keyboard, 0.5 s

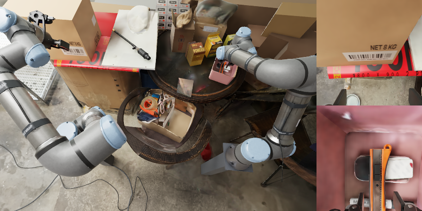R 516 1012 843, -3 100 1, 94 3 -35, 47. L -474 643 630, 3 88 48, 100 2 -9, 88. Camera 1081, 2 90 44, 100 -2 0

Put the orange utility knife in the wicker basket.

R> f18
